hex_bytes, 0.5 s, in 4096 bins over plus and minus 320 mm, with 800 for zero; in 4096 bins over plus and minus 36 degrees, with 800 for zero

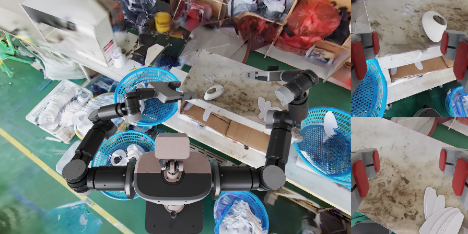R 457 832 708, 0 75 67, 100 0 -1, 106. L 66 937 684, 61 60 51, 68 -8 -73, 106. Camera 1028, 0 88 47, 100 0 0

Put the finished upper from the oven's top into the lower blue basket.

80080080080080080000E8748888CC79789F86B000
